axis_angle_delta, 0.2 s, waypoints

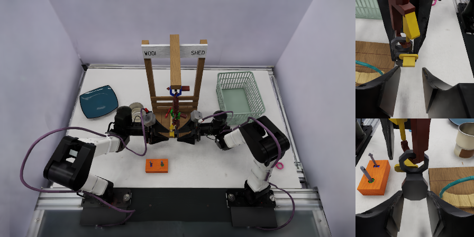R 256 -4 101, -4 100 -8, 100 3 -4, 33. L 240 56 139, 5 -99 -12, -99 -6 10, 33. Camera -165 14 956, 51 -1 -86, 0 -100 1

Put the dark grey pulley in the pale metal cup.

right position: 0.0 0.0 0.0; gripper: 0.0
left position: 0.5 -1.2 0.1; rotation: -0.45 -0.23 0.87 1.0; gripper: 3.4
